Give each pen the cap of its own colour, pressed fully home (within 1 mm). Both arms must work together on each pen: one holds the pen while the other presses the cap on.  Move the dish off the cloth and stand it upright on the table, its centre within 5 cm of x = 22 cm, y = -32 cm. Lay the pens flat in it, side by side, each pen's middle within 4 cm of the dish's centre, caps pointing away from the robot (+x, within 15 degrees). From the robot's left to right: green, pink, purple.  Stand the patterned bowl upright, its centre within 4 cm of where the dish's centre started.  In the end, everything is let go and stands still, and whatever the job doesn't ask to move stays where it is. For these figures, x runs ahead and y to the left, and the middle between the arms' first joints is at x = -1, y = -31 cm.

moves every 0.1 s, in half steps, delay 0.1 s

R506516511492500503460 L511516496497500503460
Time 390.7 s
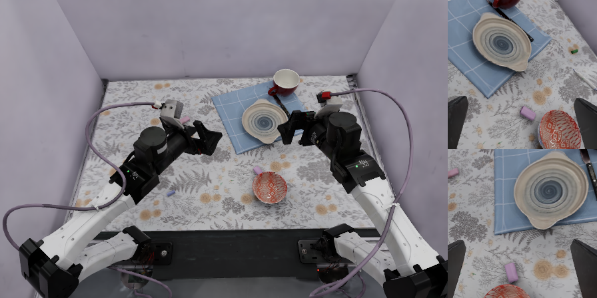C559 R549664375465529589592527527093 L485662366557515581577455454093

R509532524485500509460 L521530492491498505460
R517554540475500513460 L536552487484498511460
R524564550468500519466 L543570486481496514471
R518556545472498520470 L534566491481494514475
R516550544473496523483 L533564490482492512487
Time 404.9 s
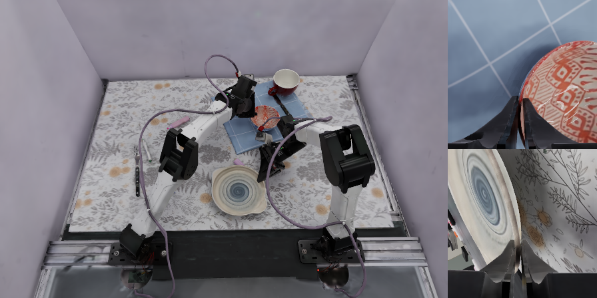C559 R523725359423558474552581527004 L523722427532572561594470485004

L498484506
L498484506
L498484506
L498486506
L498488504
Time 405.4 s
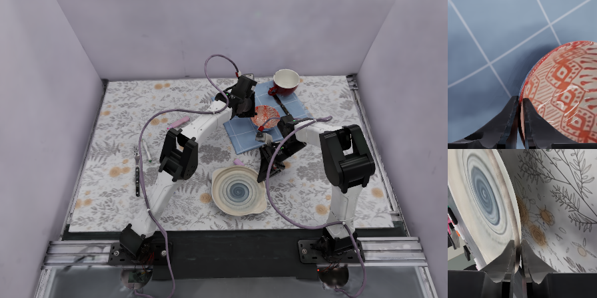C559 R523725358423558474552581527004 L523722427532572561594470485004

L499490502
L501496503
hold
L499504502
L499504502
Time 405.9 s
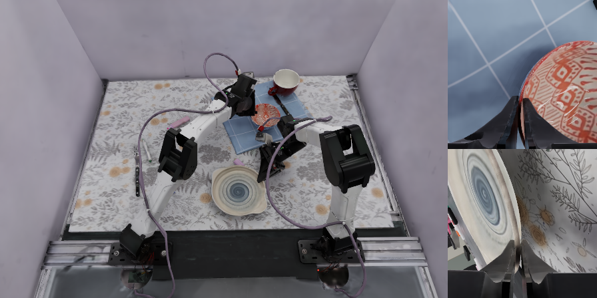C559 R523725358423558474552581527004 L523720427533571562594470485004

L499504502
L499506502
L499504502
L502504501
L502504501
L499504502
L499504502
R501512498 L499510502
R501520498 L502514501
R501520498 L499514502
R502528496 L498518499
R503530493 L496524498
R502534490 L497528497
R503536488 L497526497
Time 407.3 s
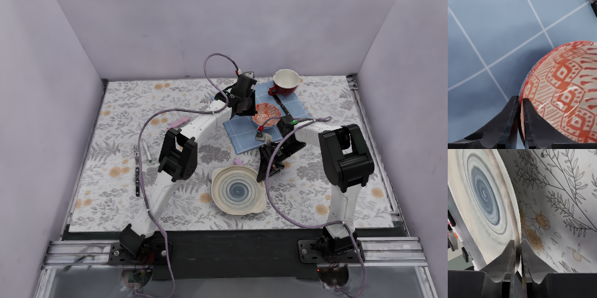C559 R523726359422558475552581527004 L523720428534570563594469484004

R504536486 L497524497
R503536488 L497526497
R503530488 L495524496
R503524488 L496518498
R502520490 L496514498
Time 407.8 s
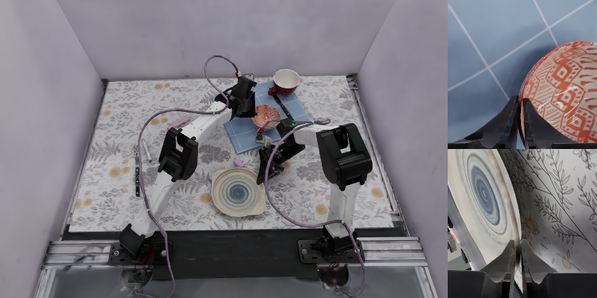C559 R523730359422558475552581527004 L523722427533571562594469484004

R503516488 L497512497
R503516488 L497514497
R504516486 L495514496
R503514488 L495512496
R501510492 L495512496
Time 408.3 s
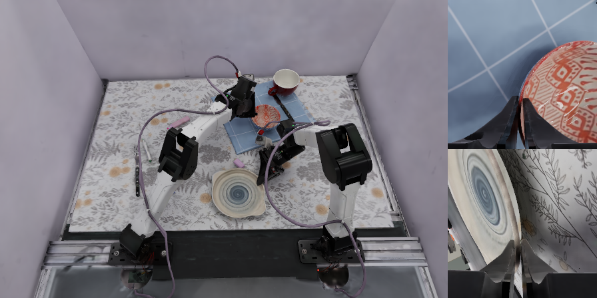C559 R523731358422558475552581526004 L523723428534570563594469484004

R501508498 L496510494
R501506498 L494510493
R501506498 L494510493
R503506499 L494510493
R503506499 L496510494
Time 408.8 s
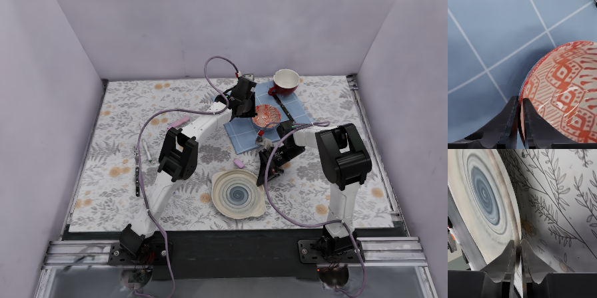C559 R523731358422557475551582526004 L524723428534570563594469484004

R503504499 L496510494
R503504499 L496510494
R504504500 L496510494
R503504499 L496508494
R504504500 L496508494
R503504499 L495510496
R503504499 L496508494
R503504499 L496508494
R503504499 L496508494
R503504499 L495508496
R503504499 L495508496
R503504499 L497508497
R503504499 L497506497
R503504499 L497508497
R503504499 L497506497
R503504499 L499506497
R503504499 L499506497
R503504499 L498506499
R503502499 L498506499
R503502499 L498506499
R503502499 L499506497
L499504497
L498504499
L498504499
L498504499
hold
R502500501501500498519 L500502500499500502523
R500498500501500498519 L500500500499500502523
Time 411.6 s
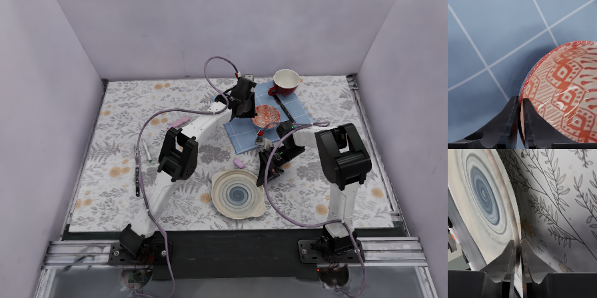C559 R523732357422557474552582526004 L523723427533571562594469485005

R500496500503500499517 L501498503503500499520
R494492508 L512484518509498493500
R504476515506500507500 L514468523511498490500
R517464521506500507500 L511458524511496490500
R529448528510500502500 L493434525510502491500
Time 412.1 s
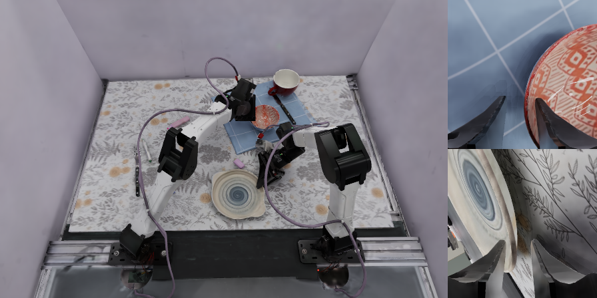C559 R524733355425560472555580523022 L521726424530576558595473485026

R536434542518498499500 L481414524509510495500
R529430554525494493500 L456416522509518499500
R516430555530490487500 L431424523508522501500
R504432552531488483500 L412442517505526504500
R500446539527490488500 L434446511504522500500
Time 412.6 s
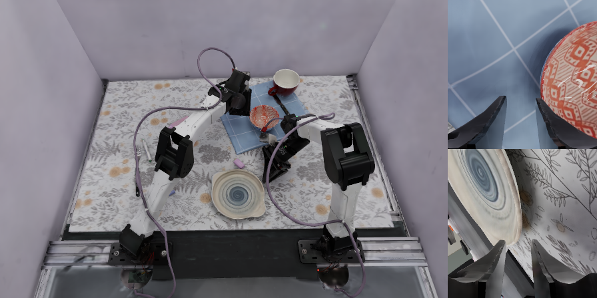C559 R529726359431566472561575526022 L513719425531578555595478478026

R488454538526490485500 L441442510507526499500
R476458540525490482500 L446444505509528499500
R466456549528490480500 L432454501508532501500
R469462546526494485500 L448454504509526499500
R471470542522496484500 L439456511509526499500
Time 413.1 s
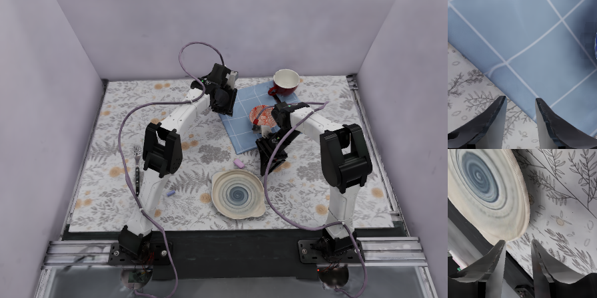C559 R527720364444578474568562540022 L497718424532583546592483465026

R471478542519498480500 L438456512509528499500
R462476549522496479500 L430462505508532501500
R464482543520498485500 L446462505509526499500
R466486540518496484500 L439462504509526499500
R467488540518498479500 L439464506509528499500
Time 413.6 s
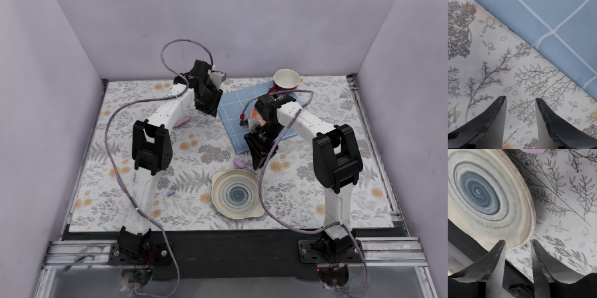C559 R521717368457588479573548549022 L482718423533586539588488453026

R459486550521496476500 L429470502508532501500
R465488541518498484500 L443472506507526499500
R464490537518496484500 L437474504508526501500
R468492539519498482500 L437476504508528501500
R460492548522496479500 L431478503507532503500
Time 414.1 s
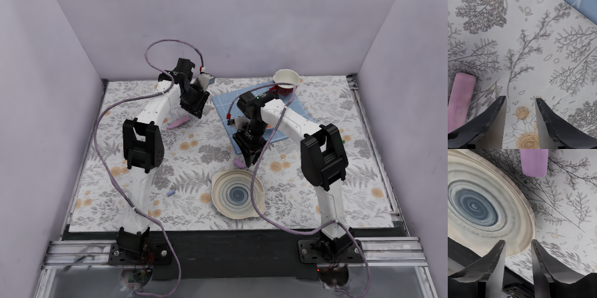C559 R515717372471594483576533556022 L467719422533589532580491441026

R467492542520498485500 L445476507509526499500
R466500533519496482500 L441484510508526501500
R474506530519498482500 L447490512509526499500
R472508536519498482500 L451494514509528499500
R474510535518498484500 L453498517509524499500
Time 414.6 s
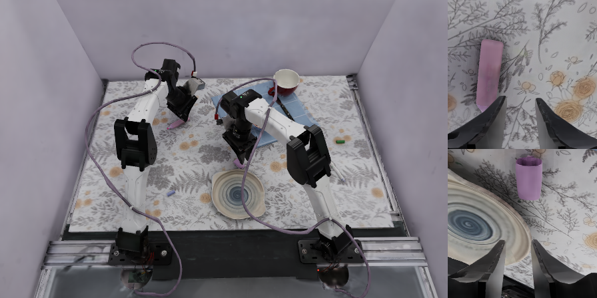C559 R510718376486598490577517561022 L453720420532592524570494429026

R478502530515498491500 L468498519510518498500
R486502527516500494500 L483508519508514497500
R490502524514500497500 L494518519507512494500
R489504526513502499500 L498524519505510493500
R485508524513500501500 L497528518505506493500
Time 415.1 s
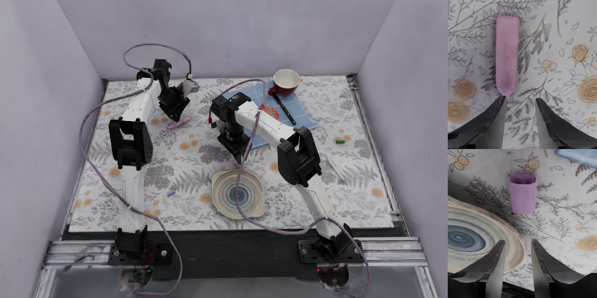C559 R508721377496600494577507564022 L446720420531593522562498422026

R483510523513500501500 L497534516502504494500
R483510523513500501500 L495538515501504494500
R481510524513500501500 L498536519502504494500
R481512524512500503500 L496536520502502494500
R480508526511502505500 L498532519503500493500
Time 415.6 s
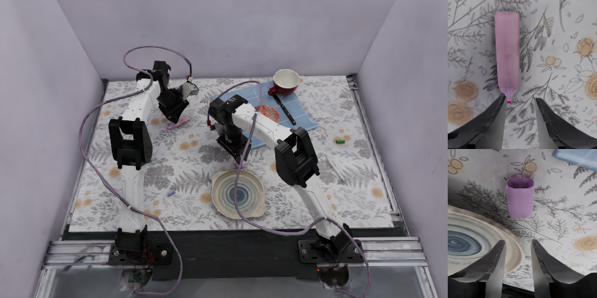C559 R508723377501600496576502565022 L445722419531593520559498419026

R482502527512502507500 L501528518503498493500
R482498527511502509500 L503526519503498493500
R480496526511502509500 L504520521506498492500
R481496524511502509500 L505520524506498492500
R481496524511502509500 L505520524506496492500
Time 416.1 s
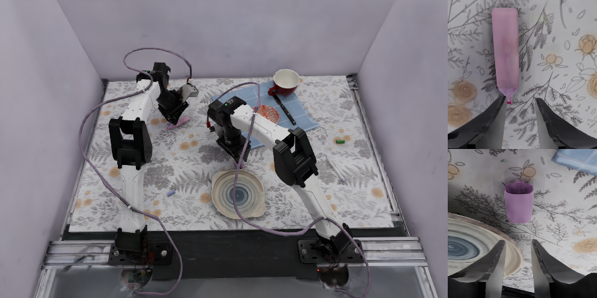C559 R508724377502600496576501565022 L444724419530593519558498418026

R482496523509502508500 L504516521506496492500
R486494518508502508500 L504512517505498493500
R490494513504502506500 L504506511
R494496508 L506500507
R498496504 L504498502
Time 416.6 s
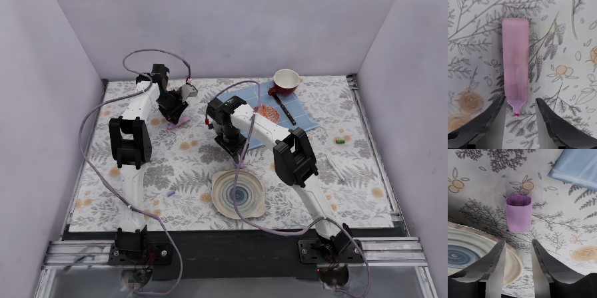C559 R506723380499600500576501565022 L444726422533592522558498419026

hold
R502502496 L502500496
R501502494 L502500496
R500502496 L500500496
R500502496 L500500496
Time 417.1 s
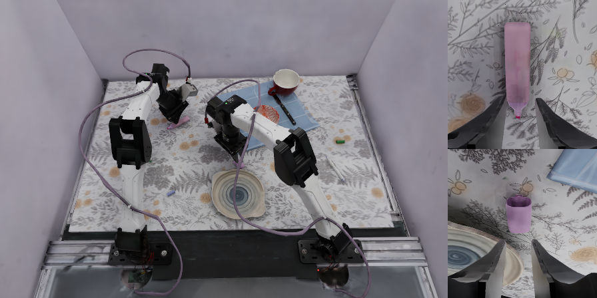C559 R506723380498600501576501565022 L445726422534591522558498419026

R502502496 L500500496
R502502496
R502500496
hold
R504512495501498498514 L498504504501502503510
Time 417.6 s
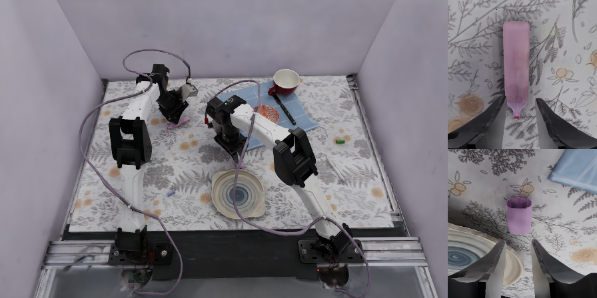C559 R506723380498600501576501565022 L445726422534592522558498419026

R507524494501498498514 L497512507503504503510
R508528492501498498510 L497512507503504503507
R505526498 L497522507503504503500
R498518506505498504500 L497526507503504503500
R496514509507498505500 L497528507503504503500
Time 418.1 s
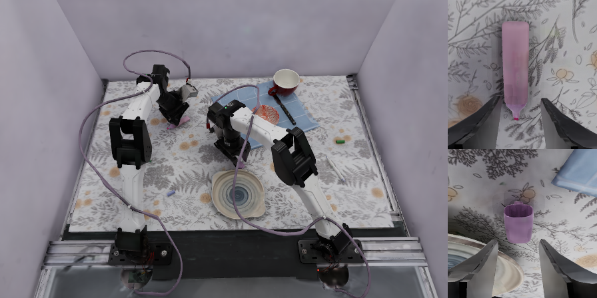C559 R507728378501600498576501565036 L445728422534592521558497419035

R497510507507498505500 L496524509505504504500
R496512505505498504500 L497522512506504502500
R496512505505498504500 L497522512506504502500
R496512505505498504500 L496522514506504502500
R498510504 L496518514506504502500
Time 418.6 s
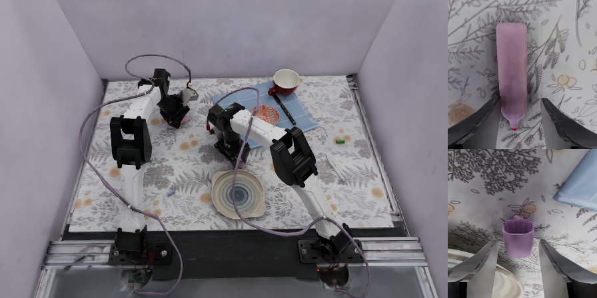C559 R507732379500600499576501565036 L445732421534592521558497419035

R499504502 L497514512505504504500
L496510509505504504500
L496508509503504503500
L497508507503504503500
L496506509505504504500
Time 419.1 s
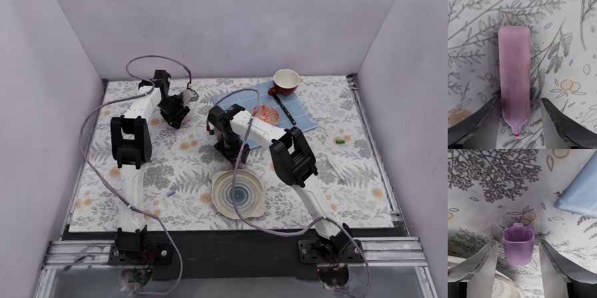C559 R507733379499600500576501565036 L445733422534592521558497419035

R501496503 L496502509505504504500
R499494502 L497500507
R499494502 L496500505
R499494502 L497500503
R499494502
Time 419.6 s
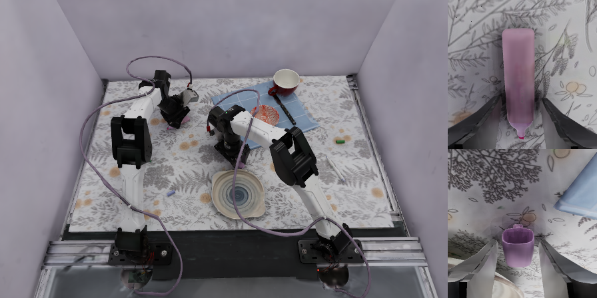C559 R507733379499600500576501565036 L444734423533592522557499418035

R499494502
R500494500
R499494502
R499494502
R499494502502500501464 L500498500501500498465
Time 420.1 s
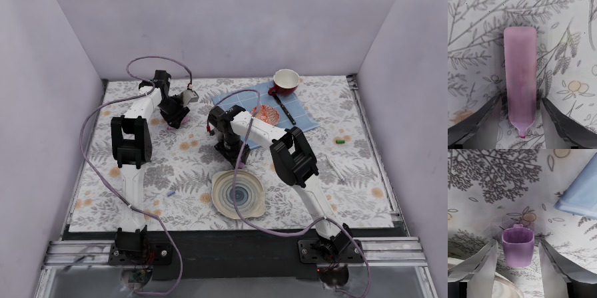C559 R507733379499600500576501565036 L444734423532592522557500418035

R499494502502500501464 L500498500501500498465
R499494502502500501476 L502498501501500498476
R500496500500500500478 L503500499498500499478
R500498500500500500478 L503500499498500499478
R500500500500500500478 L503498499498500499478
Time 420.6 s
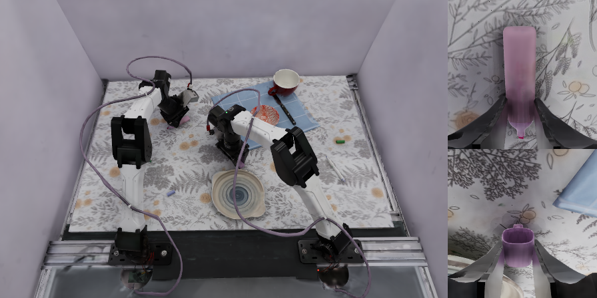C559 R507733379498600501576501565022 L444734423532592522557500418022

R500482500499500502490 L503476499499498493490
R498464499498500506490 L502456496498496488490
R486444498494500519490 L508432486496490474490
R472426499490500533490 L513414475493484460490
R458420497486502542490 L516402459490478448490
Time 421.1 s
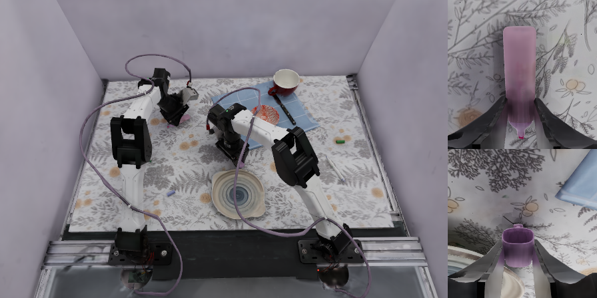C559 R506729378495600500575504566022 L444732423536591522557497418022

R453422497484502547490 L521384452492476442490
R448432490481502549490 L530370441494476439490
R444438483479502550490 L537368440496476437490
R440440478478502551490 L543376440497478436490
R435434479479502554490 L543384447497476436490
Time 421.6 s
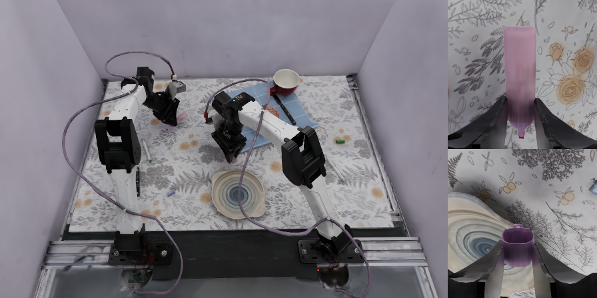C559 R498718377470595492571528564022 L446719414556580522565474429022

R434432476481504555490 L540388448499476436490
R432432475481504555490 L539388449499476436490
R435438468479506554490 L537384449502478435490
R436442466478506556490 L537380450503478434490
R440444461476506555490 L537382450503478434490
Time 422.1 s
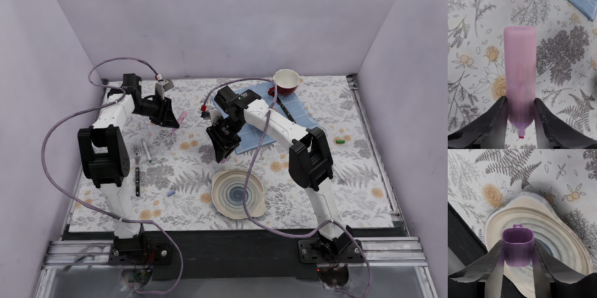C559 R488708371445582483560553561022 L452706402574561528564449442022

R439438460477504558490 L536384448502478435490
R439434460479504559490 L535386450504480436490
R438432456481502559490 L533384449504480436490
R443430451481502559490 L529384447505480437490
R444428452482500562490 L527386446505482437490
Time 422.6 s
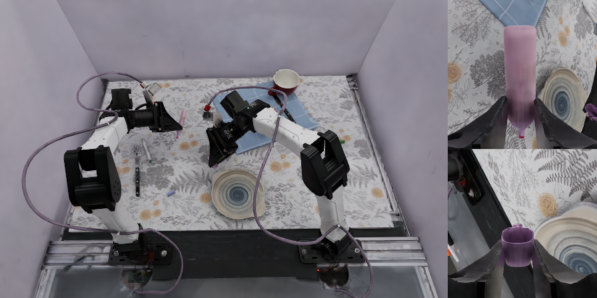C559 R482701362424561477544574551022 L458694391584536540552427456022

R447424447482498562490 L526386446507482438490
R449422447482498562490 L524386445506482440490
R453418452482498562490 L524390440506482440490
R457414453484498563490 L524390434507482442490
R460416472486496557490 L522402438510482448490
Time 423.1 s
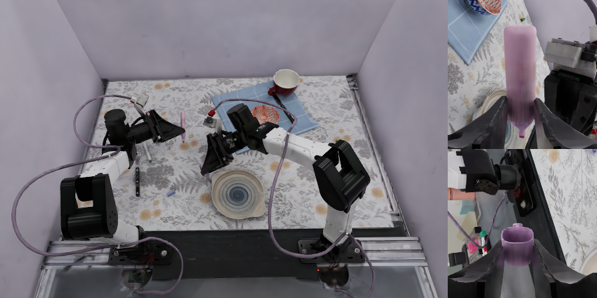C559 R476693351409534475522589541022 L463682380585509552530411466022

R465420489490496548490 L517414446509480454490
R472428503493496541490 L515426456510482461490
R481448505495496531490 L510440467508484466490
R486472507494496519490 L505454474508486475490
R489490510495496511490 L503464477508488482490
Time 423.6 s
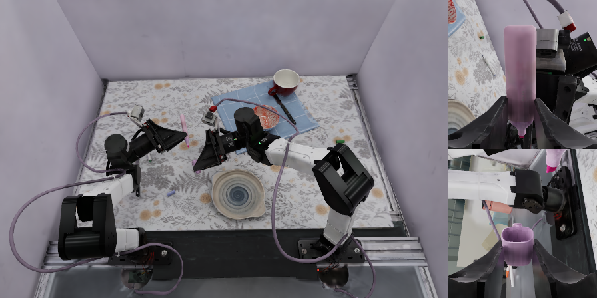C559 R471680349404510474499593538022 L466673371581491558512406469022

R488502517496496505490 L502474479509488484490
R487508520495496502490 L503478477508490486490
R483510523 L502482479507490488490
R483506525 L502482479507490488490
R486506522 L501478483508492491490
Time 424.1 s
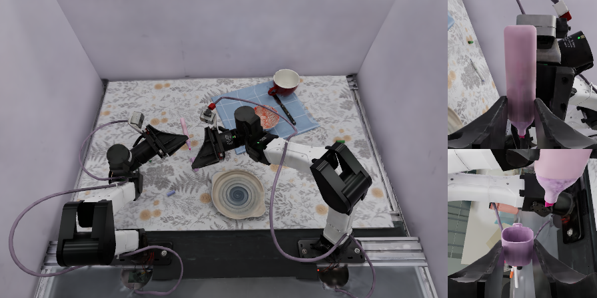C559 R470678349404506472495593537022 L468672368578486561506405470022

R489508519 L498480488509492493490
R492512518 L496480494509494495490
R493514517 L498482495509494495490
R493514517 L498484495507494494490
R497508512 L498484495508494497490
